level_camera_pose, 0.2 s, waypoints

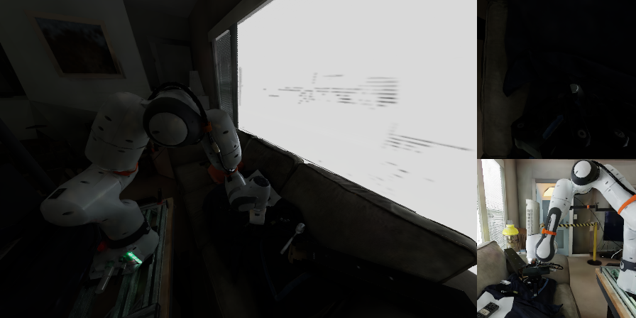R 78 688 475, -4 100 7, 80 -1 60, 17. Camera 794, 0 48 88, 100 0 0
R520672369496600507580499560017

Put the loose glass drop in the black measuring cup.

R520662368498600505564498577000
